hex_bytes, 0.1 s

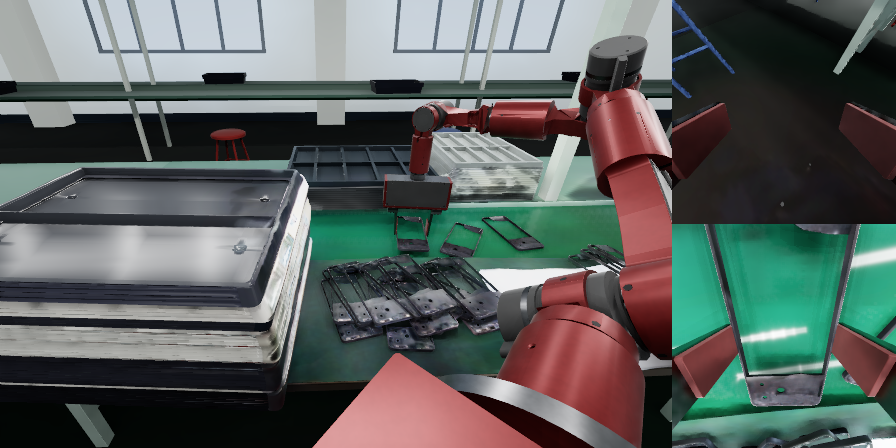R 202 441 737, 1 100 -1, 99 -1 -11, 77. L -675 813 9, -55 66 52, 68 -1 73, 91. Base. Head -48 30. Camera 457, 0 50 87, 100 0 0

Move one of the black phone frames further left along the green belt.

8088007B38008008003FE80080080080080080001B800800800800800
